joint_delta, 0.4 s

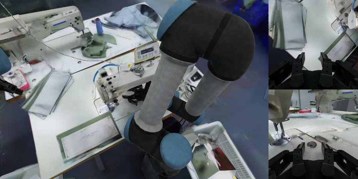R joints -241 -61 152 -132 -23 219, 412 -195 22, 67 70 -25, 72 -69 0, 41. L joints -181 -91 103 -103 -107 42, 482 255 290, 2 -30 -95, -69 -70 21, 38. Camera -28 -13 810, 47 -25 -85, -47 -88 0

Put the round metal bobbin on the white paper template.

R509505503478506515500 L500500500500500500499
